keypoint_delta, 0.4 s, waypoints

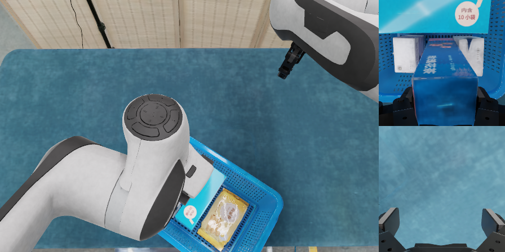R 261 548 406, 0 100 0, 58 0 81, 85. L -47 605 125, -2 100 -2, -57 -2 -82, 48. Camera 824, 0 92 39, 100 0 0

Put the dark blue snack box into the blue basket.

R500499500504501504498500497 L504512502507502507501499500
